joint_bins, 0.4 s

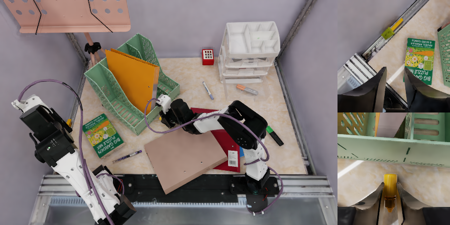R joints 49 116 57 26 -6 -2, 315 82 29, 47 71 -53, 81 -58 -5, 21. L joints 43 41 67 -61 -2 -1, 139 440 288, 58 57 -58, 70 -71 0, 30. Camera -169 13 937, 50 4 -87, 1 -100 -4

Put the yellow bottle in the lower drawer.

129 129 128 129 127 128 15 128 128 128 128 128 128 82
